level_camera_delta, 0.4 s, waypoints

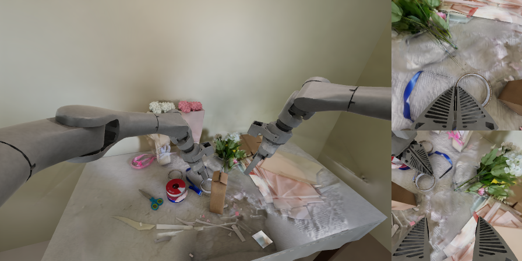R 249 515 538, -26 95 18, 57 0 82, 109. L 42 629 561, 31 94 15, 41 1 -91, 3. Base. Camera 667, 0 52 85, 100 1 0

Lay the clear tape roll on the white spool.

R500500500500500500501 L483447518498496499497 B500500500
